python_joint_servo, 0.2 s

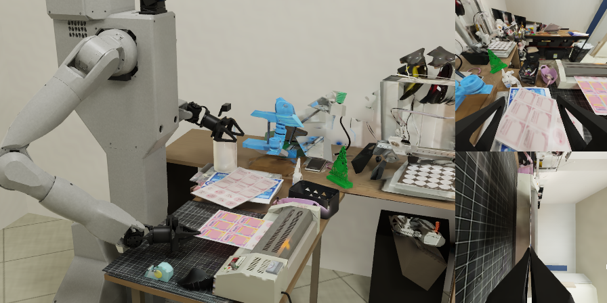R joints 31 -46 29 101 61 -8 -38, 333 -217 70, 90 43 -2, 2 0 100, 1. L joints -52 4 4 -143 6 22 1, 319 240 265, 93 -3 -37, -3 -100 1, 89. Camera 955 -1659 933, -32 88 -34, 94 34 0
right.servo_j([0.536, -0.804, 0.503, 1.755, 1.060, -0.143, -0.671])
right.gripper.move(0.001)
left.servo_j([-0.914, 0.073, 0.076, -2.495, 0.108, 0.393, 0.014])
left.gripper.move(0.089)

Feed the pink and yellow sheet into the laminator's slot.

right.servo_j([0.448, -0.776, 0.509, 1.705, 1.052, -0.104, -0.631])
right.gripper.move(0.000)
